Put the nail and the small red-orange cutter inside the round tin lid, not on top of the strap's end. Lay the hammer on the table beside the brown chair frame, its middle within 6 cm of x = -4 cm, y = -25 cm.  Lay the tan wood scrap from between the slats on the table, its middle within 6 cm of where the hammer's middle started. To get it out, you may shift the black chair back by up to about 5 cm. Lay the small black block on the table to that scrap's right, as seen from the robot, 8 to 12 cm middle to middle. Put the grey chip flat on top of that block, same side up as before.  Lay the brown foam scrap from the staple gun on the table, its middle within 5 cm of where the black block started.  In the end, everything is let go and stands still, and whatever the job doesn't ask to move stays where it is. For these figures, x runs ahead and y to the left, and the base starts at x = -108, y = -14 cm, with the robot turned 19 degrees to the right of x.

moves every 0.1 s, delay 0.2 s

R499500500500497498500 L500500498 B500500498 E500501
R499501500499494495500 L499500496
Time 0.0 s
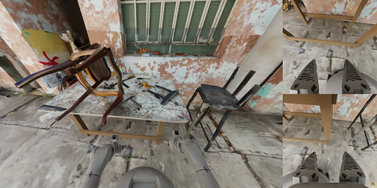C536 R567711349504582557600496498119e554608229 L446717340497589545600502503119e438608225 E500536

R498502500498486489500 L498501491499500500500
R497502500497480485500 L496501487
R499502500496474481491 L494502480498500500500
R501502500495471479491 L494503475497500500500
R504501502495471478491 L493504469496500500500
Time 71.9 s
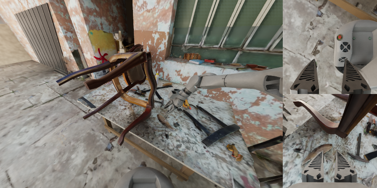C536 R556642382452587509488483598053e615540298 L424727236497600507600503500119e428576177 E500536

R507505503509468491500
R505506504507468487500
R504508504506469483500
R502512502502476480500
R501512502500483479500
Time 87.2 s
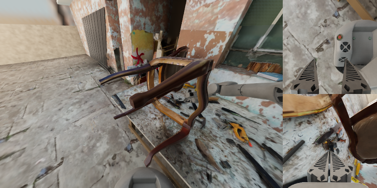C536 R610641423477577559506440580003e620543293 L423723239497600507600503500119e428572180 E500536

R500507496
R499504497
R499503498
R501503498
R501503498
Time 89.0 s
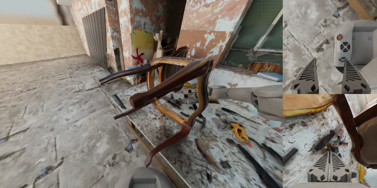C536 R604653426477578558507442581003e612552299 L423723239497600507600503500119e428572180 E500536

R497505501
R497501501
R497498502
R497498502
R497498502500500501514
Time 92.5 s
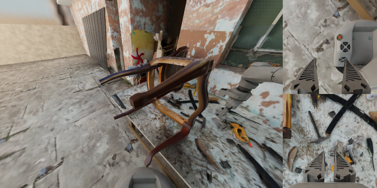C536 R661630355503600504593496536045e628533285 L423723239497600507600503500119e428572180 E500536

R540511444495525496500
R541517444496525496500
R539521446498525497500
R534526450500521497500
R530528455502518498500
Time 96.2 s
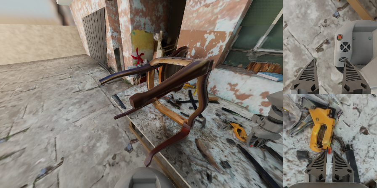C536 R690657322514599497594486469027e626549282 L423723239497600507600503500119e428572180 E500536

hold
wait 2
R501500499499500499473
R501500499499500499473
R500500500500500500488
R500500499500500500488
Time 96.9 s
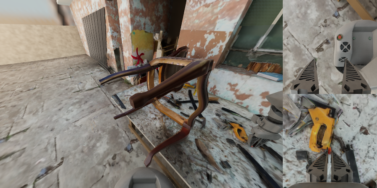C536 R690657322515599496594485469013e626549282 L423723239497600507600503500119e428572180 E500536

R500500499500500500488
hold
hold
hold
hold
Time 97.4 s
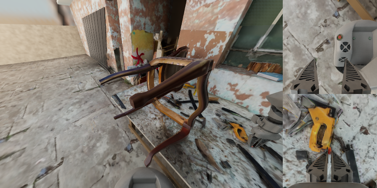C536 R690657322515599497594485469013e627548280 L423723239497600507600503500119e428572180 E500536

R500497498
R501494496
R502481495499499500490
R503471497500497500490
R497470523500488500490
R493472547499481500490
R480479566501476502490
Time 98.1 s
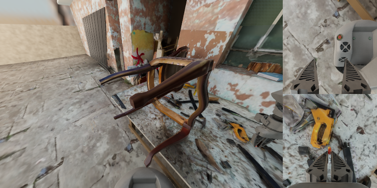C536 R691649320515599495596484476013e628544279 L423723239497600507600503500119e428572180 E500536

R473484569503474503490
R469489564504474503490
R466492562505473503490
R464494559505473503490
R463495557506472502490
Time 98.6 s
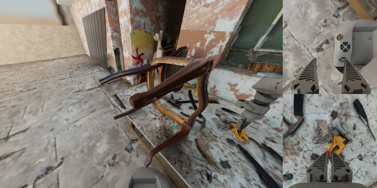C536 R676642353509599506596489524013e625540288 L423723239497600507600503500119e428572180 E500536

R462496556507472501490
R463497555507473501490
R463497555507473500490e492506510
R460499554508473499490
R459504547508473498490
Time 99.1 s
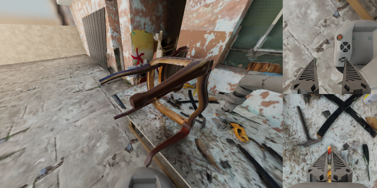C536 R657640381501598521574485565013e622540291 L423723239497600507600503500119e428572180 E500536

R458502550509473498490
R455501551510473498490
R455501549511473496490
R453501546512474496490
R449502544513475496490
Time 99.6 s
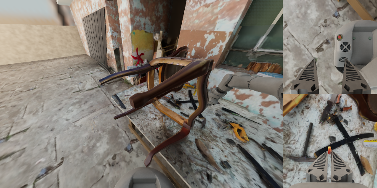C536 R638641402493593535540471587013e619543295 L423723239497600507600503500119e428572180 E500536

R452502535513479496490
R455503526512482497490e502511494
R470504514509488498490e502510493
R482508504505493499490
R493503501502496499490
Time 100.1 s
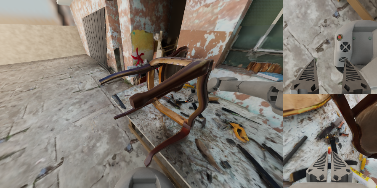C536 R616642419483585550508450586013e617546296 L423723239497600507600503500119e428572180 E500536

R498501500
hold
R502501500
R502501500
R501502499
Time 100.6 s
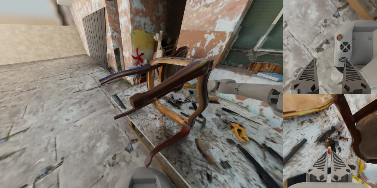C536 R614642419482584552505449586013e618547295 L423723239497600507600503500119e428572180 E500536

R501501499
R500500500
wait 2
R497504503
R493507506
R486515509
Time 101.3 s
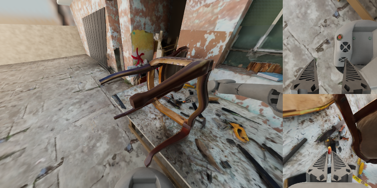C536 R614643420482584551504448586013e616549296 L423723239497600507600503500119e428572180 E500536

R481520513
R481520511
R484519509
R491514505
R494510502
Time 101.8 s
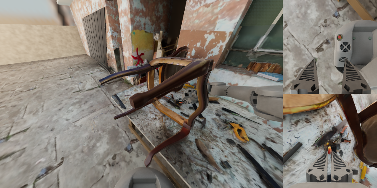C536 R609651424483584551504449586013e610553300 L423723239497600507600503500119e428572180 E500536

R497504501
R497501501
R498499502
R498498502
R498498502501501502514
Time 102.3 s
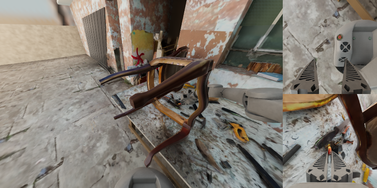C536 R608654424483584551504449586013e607555301 L423723239497600507600503500119e428572180 E500536

R498499501501501501510
R499501499500500500509
R502500500
hold
hold
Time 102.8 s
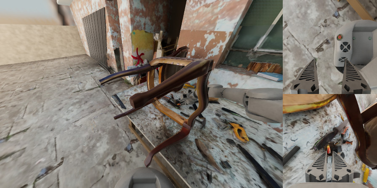C536 R607654425482584552505448585021e608555301 L423723239497600507600503500119e428572180 E500536

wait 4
R500497498
R500493497
R507480494
R511472490
R520464486
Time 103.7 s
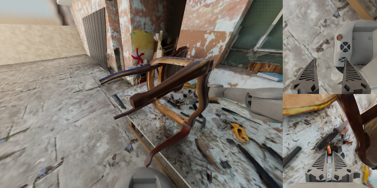C536 R606651423481584551505449586021e611553298 L423723239497600507600503500119e428572180 E500536

R526460481
R523468486
R517478492
R508490496
R504496499
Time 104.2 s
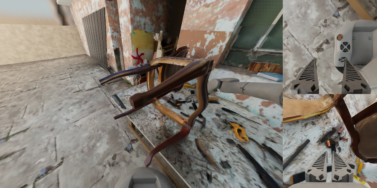C536 R614637415481584551505449586021e622545290 L423723239497600507600503500119e428572180 E500536

R502499500
R503499501
R503499501
hold
hold
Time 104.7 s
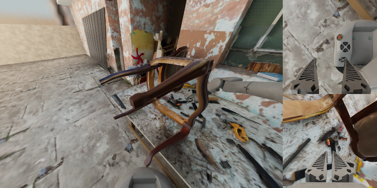C536 R615636415482584552505448585021e623544289 L423723239497600507600503500119e428572180 E500536

hold
hold
hold
hold
hold
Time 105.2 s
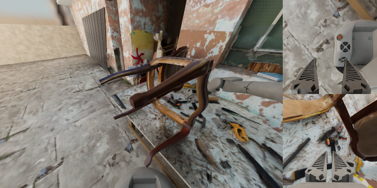C536 R615636415482584552505448585021e623543289 L423723239497600507600503500119e428572180 E500536

hold
hold
hold
hold
hold
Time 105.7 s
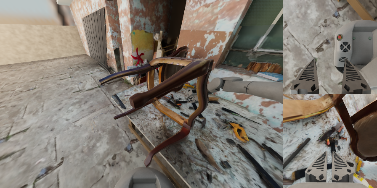C536 R615636415482584552505448585021e623543289 L423723239497600507600503500119e428572180 E500536

hold
hold
hold
hold
hold
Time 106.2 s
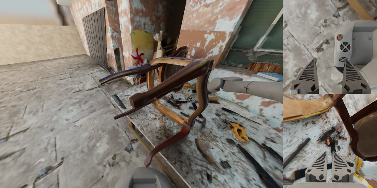C536 R615636415482584552505448585021e623543289 L423723239497600507600503500119e428572180 E500536

done
